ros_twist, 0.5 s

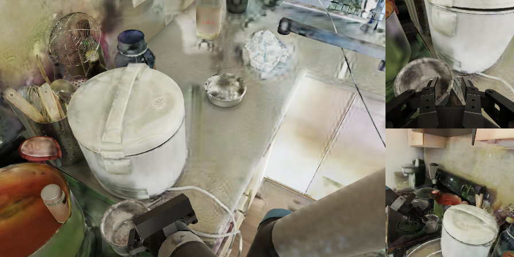R 479 31 296, 68 -40 -61, -50 -87 1, 36. Camera 266 247 905, 32 -58 -75, -88 -48 0

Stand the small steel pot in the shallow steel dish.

twist: {linear: {x: 0.036, y: -0.019, z: -0.034}, angular: {x: 0.00, y: 0.00, z: 0.00}}
gripper: {position: 0.000}
